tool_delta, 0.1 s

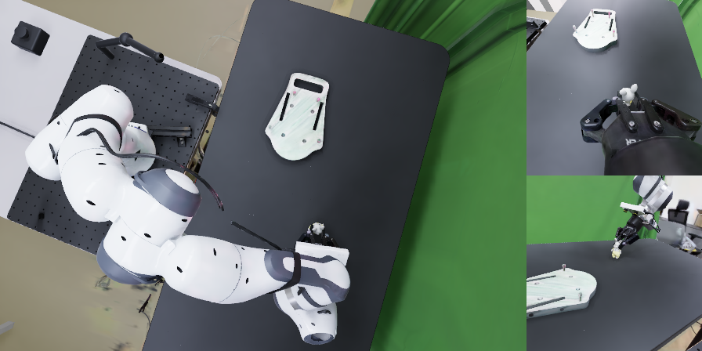R 159 1114 -91, 10 74 66, 99 1 -16, 31. Camera 1187, 0 100 7, 100 0 0

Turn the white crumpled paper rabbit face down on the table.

R510496495501471507469
